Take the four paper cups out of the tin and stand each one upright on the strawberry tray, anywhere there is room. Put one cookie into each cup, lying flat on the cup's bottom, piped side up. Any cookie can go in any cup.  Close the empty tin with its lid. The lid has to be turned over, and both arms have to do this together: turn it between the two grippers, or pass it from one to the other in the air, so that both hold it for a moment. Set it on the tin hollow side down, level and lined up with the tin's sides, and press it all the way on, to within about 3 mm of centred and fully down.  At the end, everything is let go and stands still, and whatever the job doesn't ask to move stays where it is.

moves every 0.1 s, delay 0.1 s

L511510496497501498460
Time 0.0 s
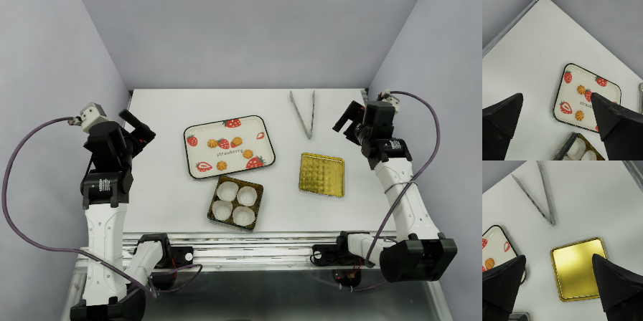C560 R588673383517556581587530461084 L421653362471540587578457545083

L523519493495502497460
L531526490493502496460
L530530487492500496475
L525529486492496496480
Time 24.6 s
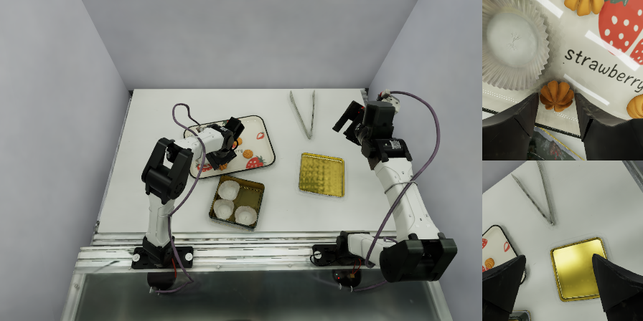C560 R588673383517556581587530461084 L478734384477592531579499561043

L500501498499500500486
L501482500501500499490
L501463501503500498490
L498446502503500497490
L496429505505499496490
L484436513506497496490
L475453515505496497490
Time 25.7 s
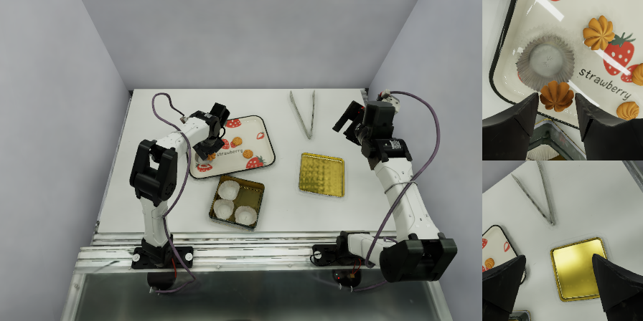C560 R588673383517556581587530461084 L466722388475592529572498569043

L492493504
L494494503499502499490
L495495503
L495496503499502499490
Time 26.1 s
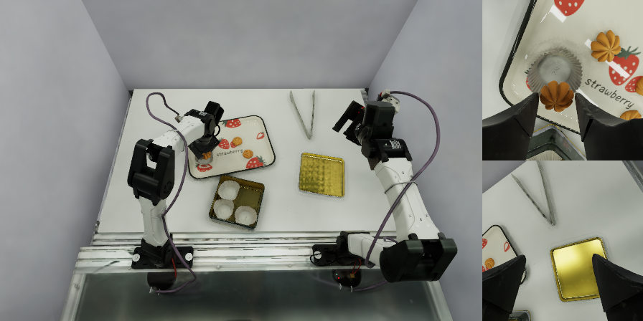C560 R588673383517556581587530461084 L462722389473592528571499571043

L495497503
L496498504499502499490
L498498503
L501498502499503499490
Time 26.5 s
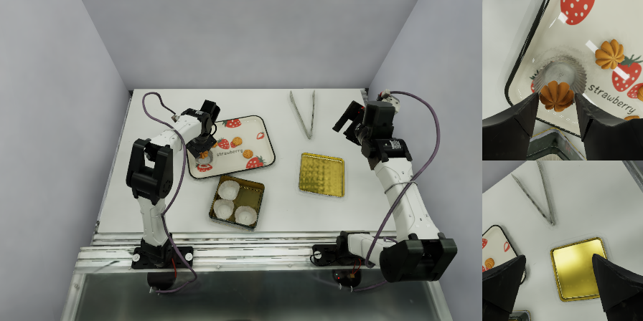C560 R588673383517556581587530461084 L459722390473592527570500572043

L504497502499503499490
L505497501499504499490
L505496501499503499490
L505495502500503498490
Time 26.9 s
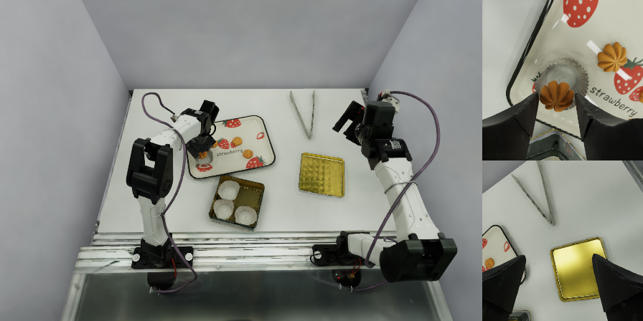C560 R588673383517556581587530461084 L458722390472592526570501572043

L505495502500503498490
L505495502500503498490
L504495502
L503495502
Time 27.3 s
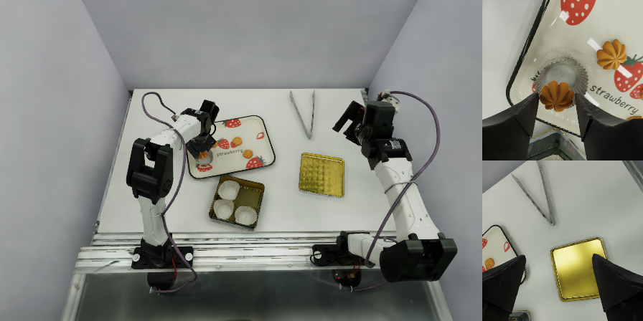C560 R588673383517556581587530461084 L459722390474593527571500570043

L501497500
hold
hold
hold
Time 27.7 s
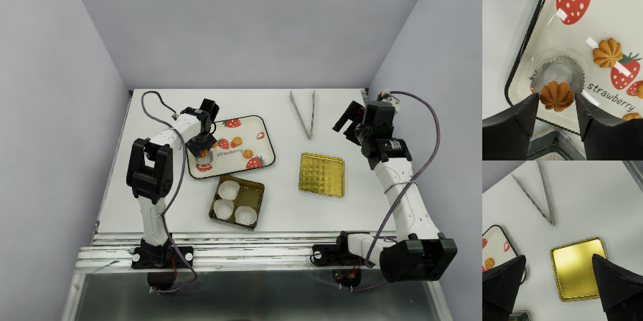C560 R588673383517556581587530461084 L460721390475593527572500569043

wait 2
L500507501
L501514501
L501518501
L501519501
L499522499
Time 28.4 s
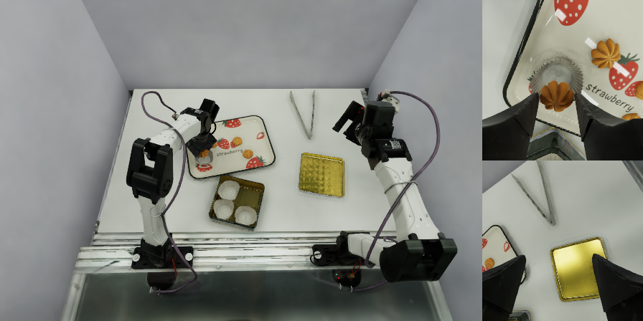C560 R588673383517556581587530461084 L460722391475593528572499569043

L499522498
L499522498
L499522498
L499522499
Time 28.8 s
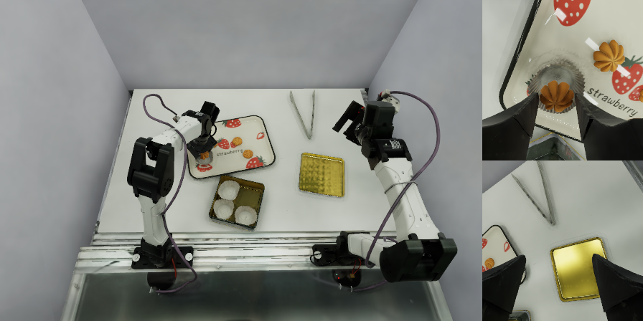C560 R588673383517556581587530461084 L460725391475593528572499569043

L499522498
L499518498
L499515498
L499512498
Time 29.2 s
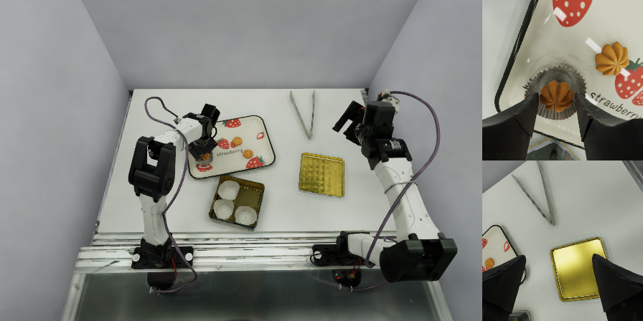C560 R588673383517556581587530461084 L460728391475593528572499569043

L499512497
L499512497
L499510497
L499507498
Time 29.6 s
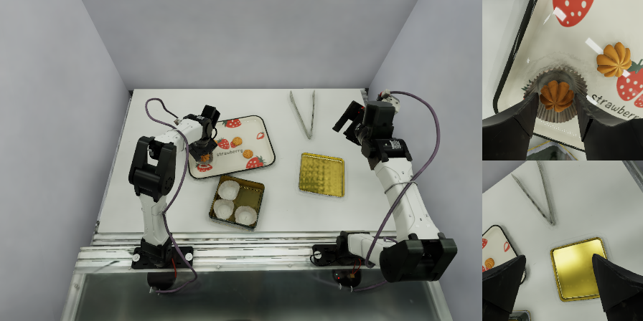C560 R588673383517556581587530461084 L460730391475593527572499569043

L500502500
hold
hold
hold
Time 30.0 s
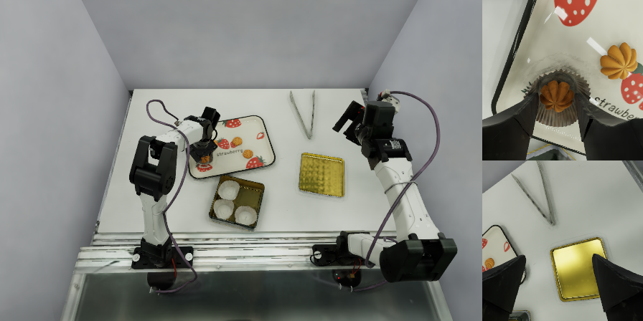C560 R588673383517556581587530461084 L460731390475593527572500569043

hold
L500499500500499500514
hold
hold
L499499500500499500496
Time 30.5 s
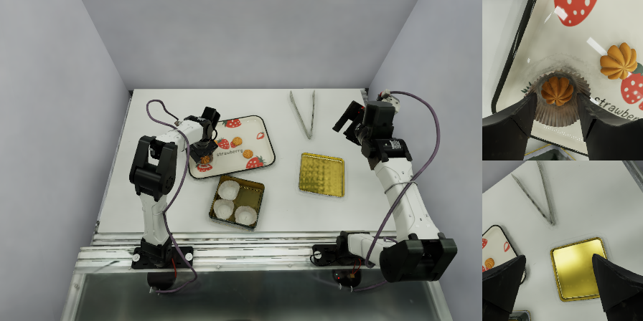C560 R588673383517556581587530461084 L460731390475593527572500569047

hold
hold
L501477501503500500500
L501454502505500499500
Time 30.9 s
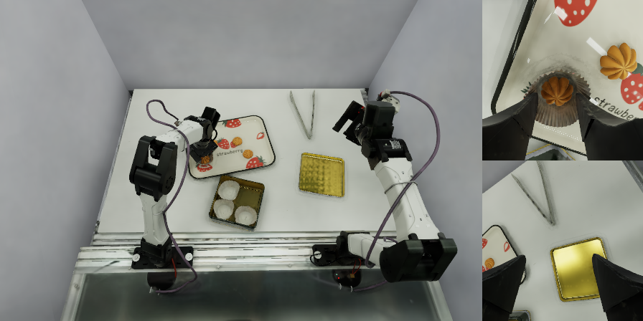C560 R588673383517556581587530461084 L460731390475593527572500570044

L504436497506505500500
L508420493508510501500
L512423483506518504500
L515434474503524507500
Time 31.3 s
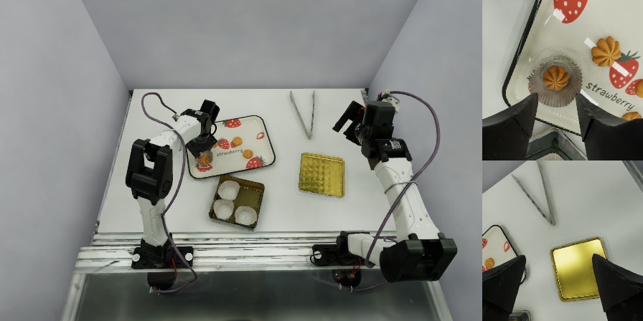C560 R588673383517556581587530461084 L460722390475593529572498569044

L514449470500527511500
L511458469498527512500
L510461471500527512500
L510461473501528512500
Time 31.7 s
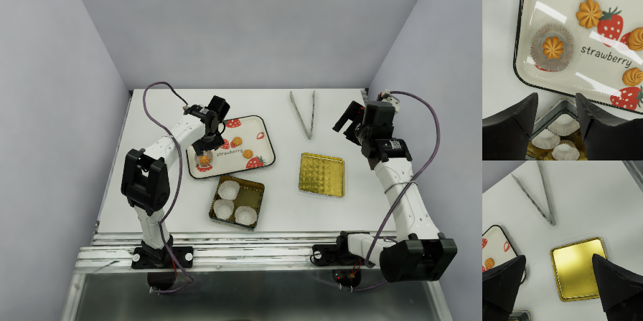C560 R588673383517556581587530461084 L468706382478591535588503548044

L510463474503528511500
L510466475503528511500
L511471476504528510500
L510475476504528510500
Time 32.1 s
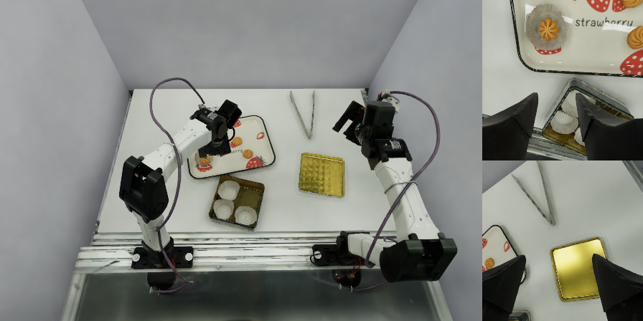C560 R588673383517556581587530461084 L474700374481590539597511523044

L510481475504528510500
L509488474503528511500
L509495474503528511500
L511498476504528510500
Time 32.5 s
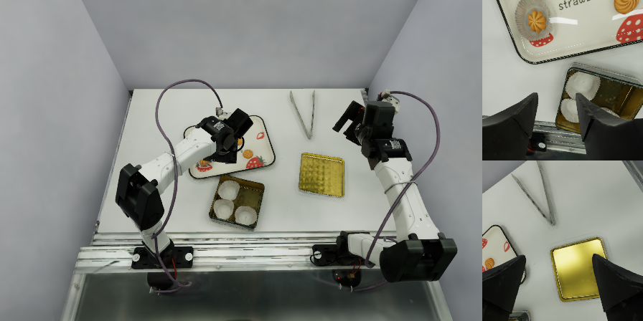C560 R588673383517556581587530461084 L480696366485588544598518496044

L513502477505528508500
L515503480506528507500
L517506481507528506500
L518510483507528505500
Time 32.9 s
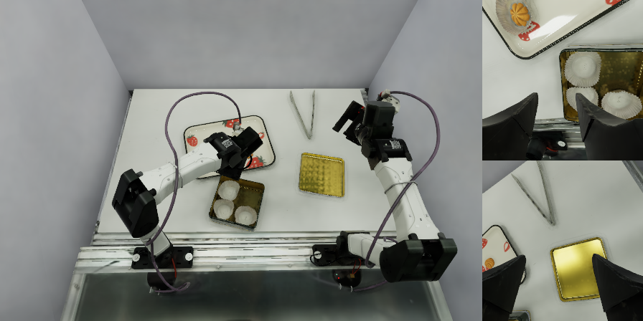C560 R588673383517556581587530461084 L484700356489588546591527470044

L519515484506527505500
L518515488506524504500
L517512492506520502500
L514510496506516501500
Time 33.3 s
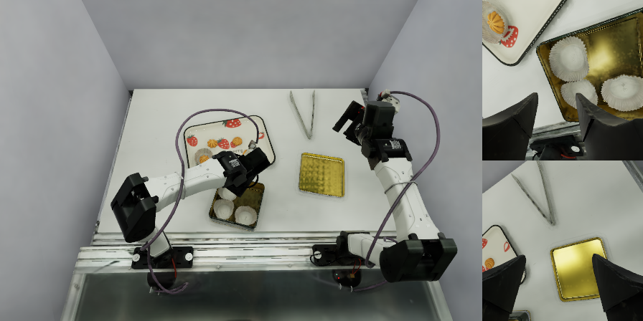C560 R588673383517556581587530461084 L488707349494588548580532450044

L512508498506513501500
L510506499505511501500
L509504500505510501500
L507504500504508501500
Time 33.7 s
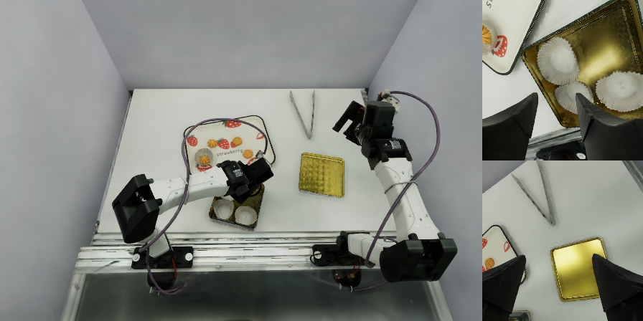C560 R588673383517556581587530461084 L492712346499587549571535439044

L506505500504507501500
L505506500503507501500
L505507499503507502500
L505507499503506502500
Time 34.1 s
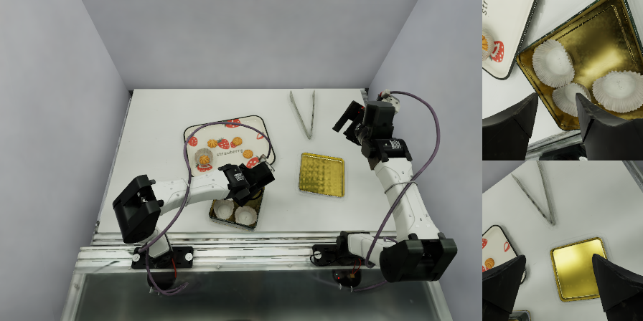C560 R588673383517556581587530461084 L493713345501587550568536436044

L504505500503505501500
L503504502503504501500
L501503503503503501500
L502501503503502501500
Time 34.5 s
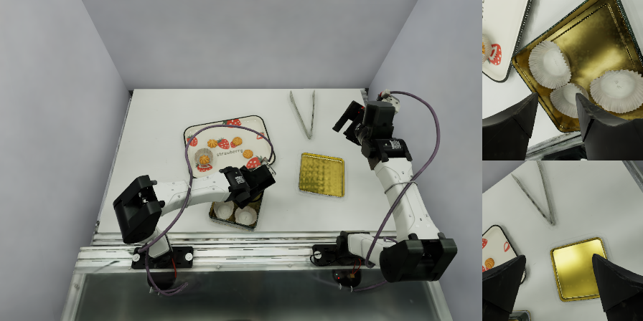C560 R588673383517556581587530461084 L494714345502587550565537434044

L501501503503502501500
L501501503502502501500
L501501502502502501500
hold
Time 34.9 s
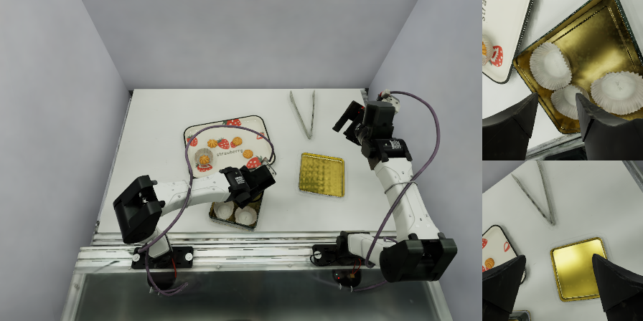C560 R588673383517556581587530461084 L494715345502586551565538434044

hold
hold
hold
hold
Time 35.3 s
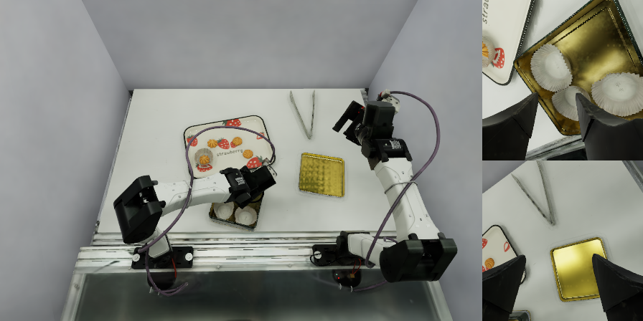C560 R588673383517556581587530461084 L494715345503585552564539433044

hold
L501514498500499500475
L502524497500498500475
L503528497499498500483
L504525500
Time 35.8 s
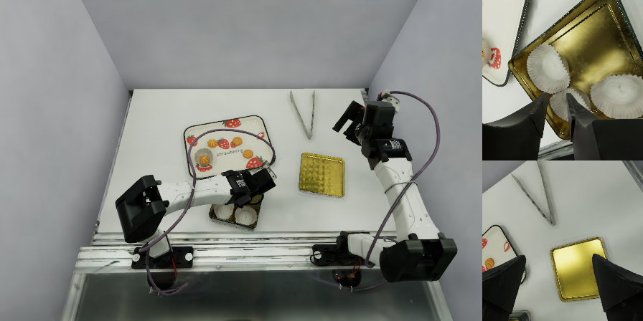C560 R588673383517556581587530461084 L494719345501586551562540433020

L507518504501497496500
L507515505501497495500
L506513505501497496500
L504510505501497497500
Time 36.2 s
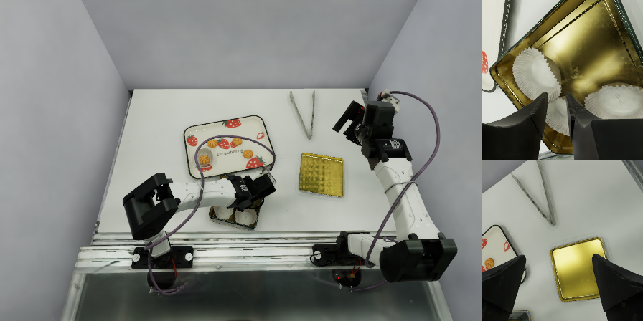C560 R588673383517556581587530461084 L494726345500586551562540432020

L502508504501497497500
L500508505501497497500
L499508505500498497500
L499508505500498498500
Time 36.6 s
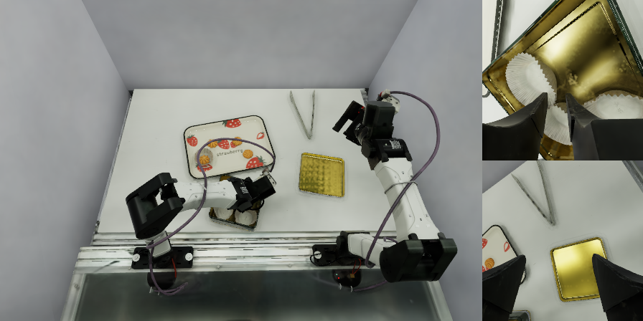C560 R588673383517556581587530461084 L495729345501586552562540433020

L499506505
L500503505
L500501504
L499500503
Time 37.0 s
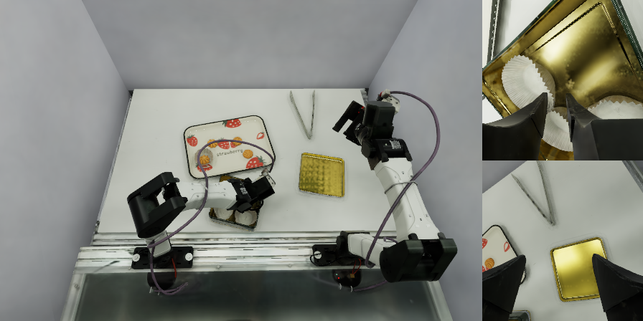C560 R588673383517556581587530461084 L495731346501585552563540433020

L499500503
L498500502
L499500502
hold
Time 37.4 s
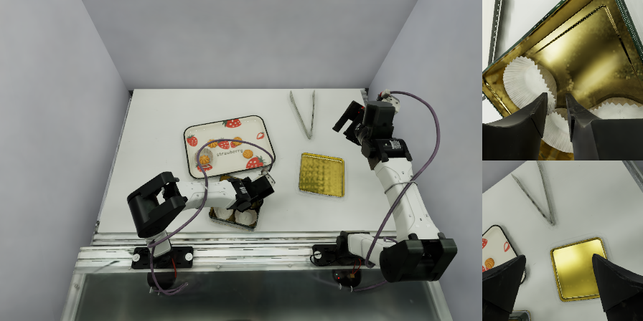C560 R588673383517556581587530461084 L495731346501585552564539434020

hold
hold
hold
L501500499500500499480
L501500499500500499480
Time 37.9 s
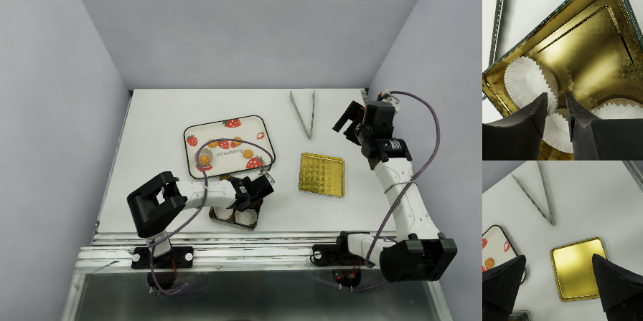C560 R588673383517556581587530461084 L494731347501585552564539434020

L501500499500500499489
hold
hold
hold
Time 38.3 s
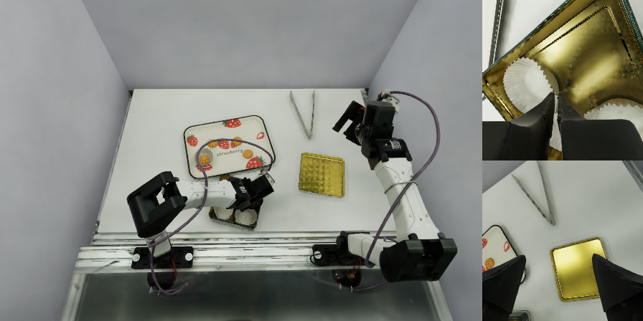C560 R588673383517556581587530461084 L494731347501585552564539434001

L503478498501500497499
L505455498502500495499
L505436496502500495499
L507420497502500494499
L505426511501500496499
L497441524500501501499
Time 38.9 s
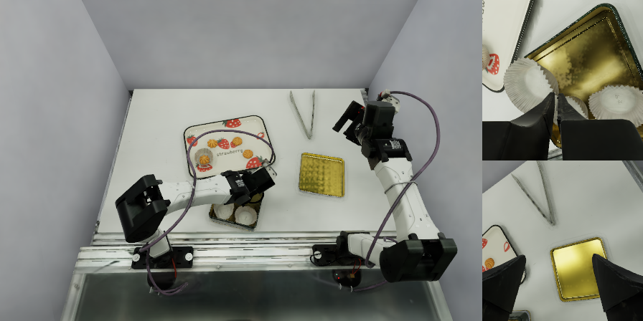C560 R588673383517556581587530461084 L497716347506584554566537435001

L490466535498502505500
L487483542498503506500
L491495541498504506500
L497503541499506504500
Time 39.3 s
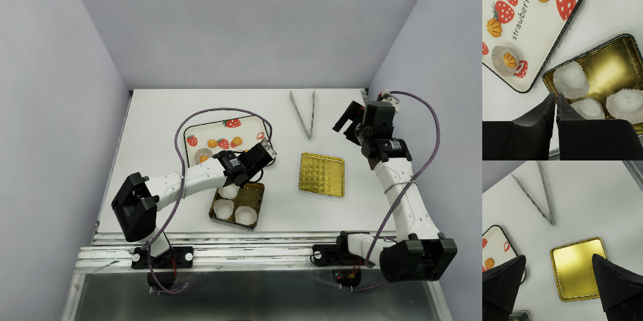C560 R588673383517556581587530461084 L495704357507583556568537437000

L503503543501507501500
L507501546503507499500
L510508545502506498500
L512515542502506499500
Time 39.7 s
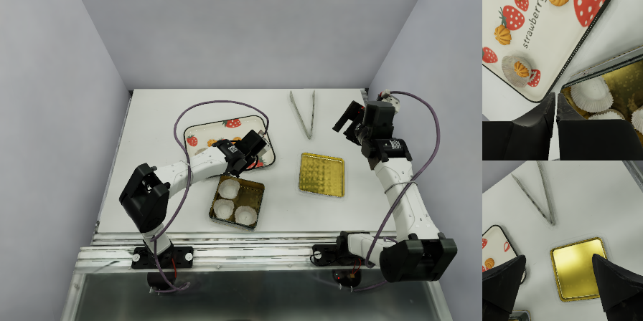C560 R588673383517556581587530461084 L491709369503585552564539434000

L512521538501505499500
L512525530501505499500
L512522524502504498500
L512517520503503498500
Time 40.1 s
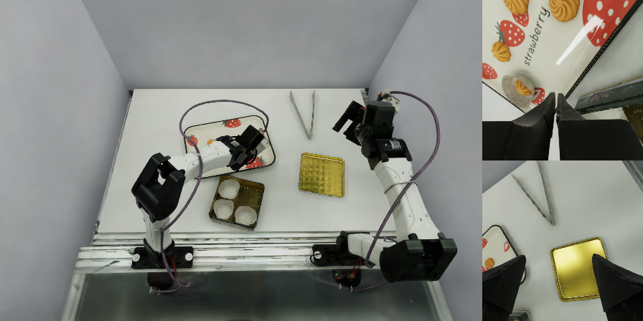C560 R588673383517556581587530461084 L491719378502586550562539431000

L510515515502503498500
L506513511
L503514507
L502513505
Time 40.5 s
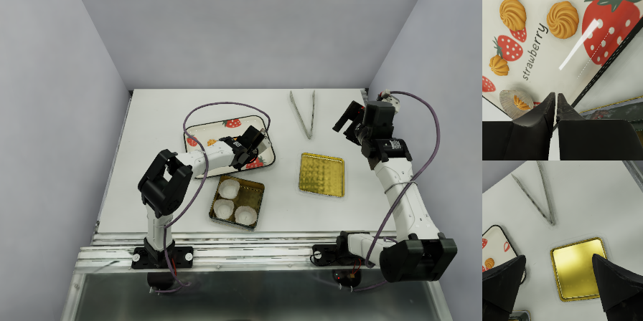C560 R588673383517556581587530461084 L493723382504586552561539431000

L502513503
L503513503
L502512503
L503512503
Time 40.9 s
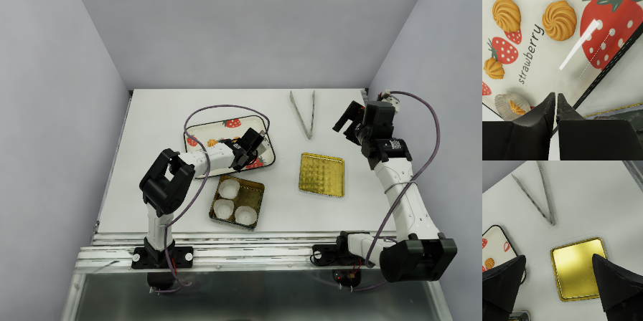C560 R588673383517556581587530461084 L493726382504586552561539431000

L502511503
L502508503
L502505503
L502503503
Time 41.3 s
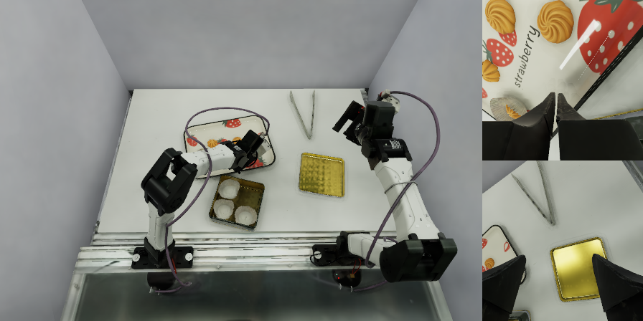C560 R588673383517556581587530461084 L493729382505585552561539431000

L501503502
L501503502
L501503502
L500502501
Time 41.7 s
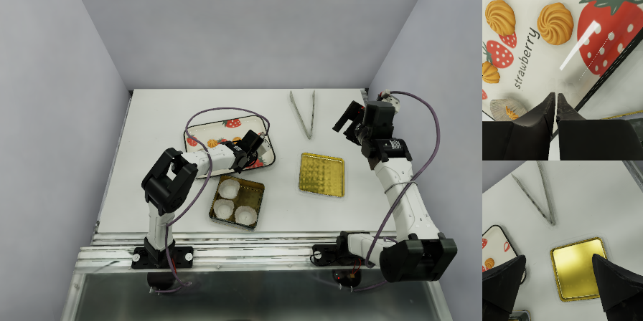C560 R588673383517556581587530461084 L493729382505585552560539430000

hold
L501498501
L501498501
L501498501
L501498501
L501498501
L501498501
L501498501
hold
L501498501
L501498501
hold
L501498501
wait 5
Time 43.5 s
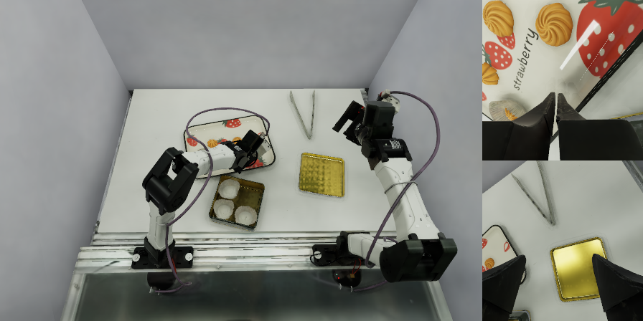C560 R588673383517556581587530461084 L493730383505586552560539430000

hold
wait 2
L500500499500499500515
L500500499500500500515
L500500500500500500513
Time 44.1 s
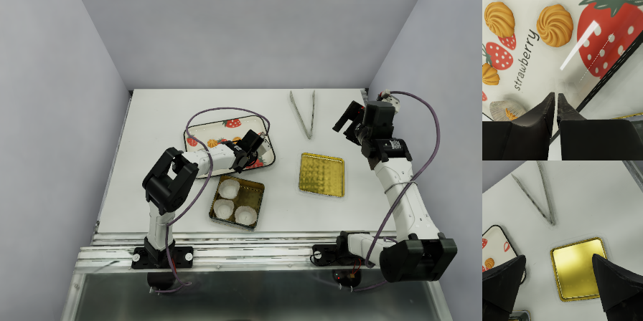C560 R588673383517556581587530461084 L494730383505585552560539430001

hold
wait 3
L500476500502500499500
L501452501504500497500
L501435490504500496500
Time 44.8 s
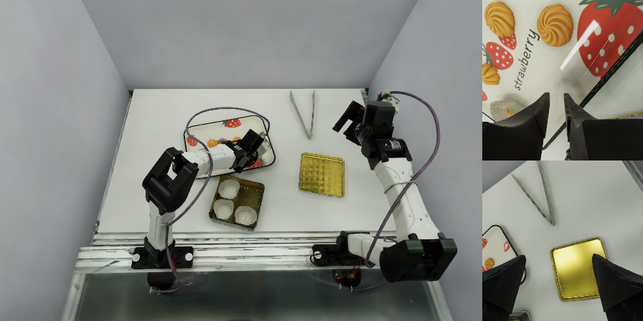C560 R588673383517556581587530461084 L494729383505586551560539430014

L500423478505499495500
L497437463503499497500
L497459452
L495481446498498502500
